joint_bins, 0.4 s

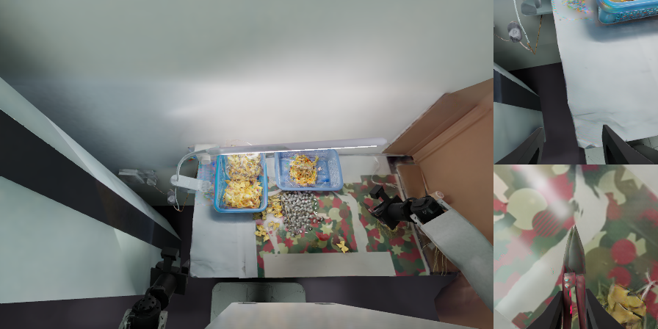R joints 12 -46 17 84 -4 -32 36, 409 -409 102, 25 22 -94, 69 -72 1, 19. L joints -50 10 5 -113 3 23 10, 230 275 152, 63 -11 -77, -16 -99 0, 49. Torso joints -45. Base. Head 0 63. Camera 160 61 979, 45 0 -89, 1 -100 0

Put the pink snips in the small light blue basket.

130 127 127 129 126 127 130 36 128 128 128 128 128 128 128 140 128 128 128 128 128 128
